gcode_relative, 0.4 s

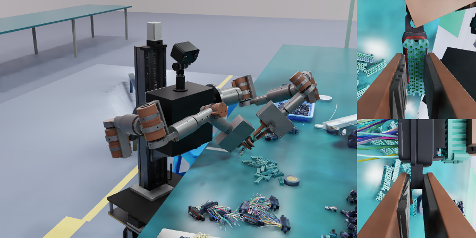R 489 -3 137, 24 74 -63, 49 48 73, 9. L 484 57 163, -50 -50 -71, -52 -48 71, 13. Base. Camera 1447 -1394 861, -66 67 -34, 71 71 0

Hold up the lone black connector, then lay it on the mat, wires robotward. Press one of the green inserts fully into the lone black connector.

T1 G91 G1 X1.2 Y-0.4 Z-0.1 A0.1 B0.4 C-0.5 S0.0
T2 G91 G1 X-7.9 Y-3.5 Z-14.0 A-0.2 B0.2 C0.7 S0.0
